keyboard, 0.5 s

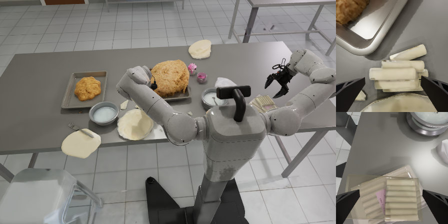R 642 953 1017, -43 90 -11, -25 0 97, 89. L -115 1054 1016, 13 98 11, 66 0 -75, 90. Camera 1125, 0 75 67, 100 0 0

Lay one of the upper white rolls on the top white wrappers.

L> f17 s1
